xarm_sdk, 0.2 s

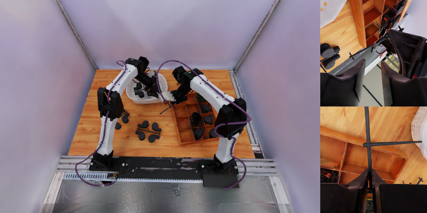R 336 -77 143, -6 38 -92, 86 48 14, 5. L 372 24 173, -18 -72 -66, 15 -69 71, 24. Camera -110 -2 853, 51 3 -86, 2 -100 -2
right.set_servo_cartesian([336.0, -77.4, 143.0, 171.4, -20.9, 122.4])
right.set_gripper_position(52)
left.set_servo_cartesian([372.0, 23.7, 172.6, 133.2, 13.8, -1.7])
left.set_gripper_position(228)

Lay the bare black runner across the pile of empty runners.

right.set_servo_cartesian([363.1, -99.7, 144.3, 168.9, -24.6, 114.3])
right.set_gripper_position(0)
left.set_servo_cartesian([391.6, 46.2, 154.1, 141.8, 10.9, 3.3])
left.set_gripper_position(384)
